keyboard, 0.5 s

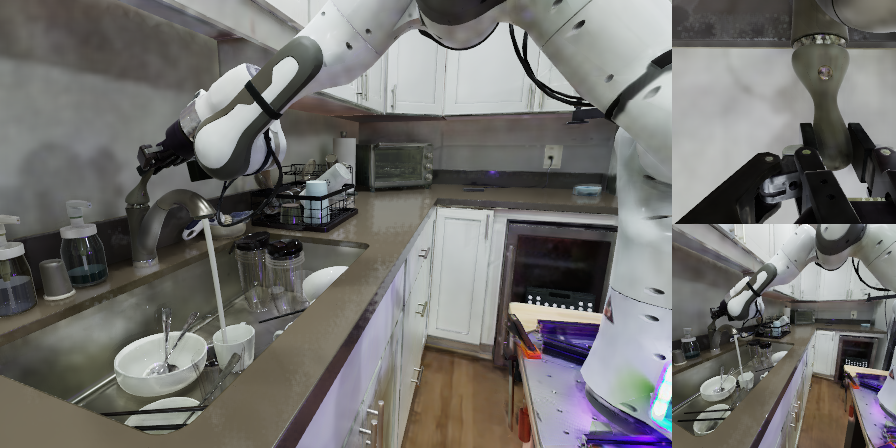R -404 54 756, -81 48 34, -38 1 -93, 27. Camera 278, 0 23 97, 100 0 0

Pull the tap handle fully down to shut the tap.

> z15
